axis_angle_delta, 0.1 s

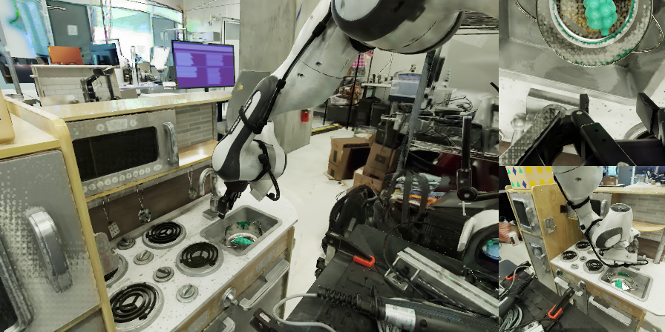R 720 -137 75, 33 4 -94, -32 94 -7, 47. Camera 191 367 529, 61 -70 -37, -75 -66 3

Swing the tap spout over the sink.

position: 0.1 1.1 2.4; rotation: 0.18 -0.49 -0.85 14.1; gripper: 4.6
